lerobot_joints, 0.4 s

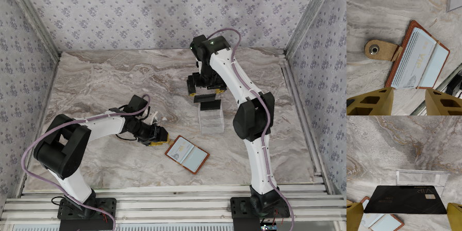R joints 24 129 131 -90 0 18, 401 -127 157, 3 0 -100, 11 -99 0, 84. L joints -32 99 51 -21 41 -33, 239 37 58, -10 -69 -71, -7 -71 70, 29. Camera -166 -7 970, 50 0 -87, 0 -100 -1
{"right_j1.pos": 24.0, "right_j2.pos": 129.3, "right_j3.pos": 131.2, "right_j4.pos": -89.8, "right_j5.pos": 0.5, "right_j6.pos": 18.0, "right_grip.pos": 91, "left_j1.pos": -32.3, "left_j2.pos": 99.3, "left_j3.pos": 51.2, "left_j4.pos": -21.0, "left_j5.pos": 40.5, "left_j6.pos": -32.7, "left_grip.pos": 31}

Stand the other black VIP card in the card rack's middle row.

{"right_j1.pos": 21.3, "right_j2.pos": 129.4, "right_j3.pos": 125.6, "right_j4.pos": -91.2, "right_j5.pos": -0.4, "right_j6.pos": 17.1, "right_grip.pos": 87, "left_j1.pos": -32.3, "left_j2.pos": 99.3, "left_j3.pos": 51.2, "left_j4.pos": -21.0, "left_j5.pos": 40.5, "left_j6.pos": -32.7, "left_grip.pos": 30}
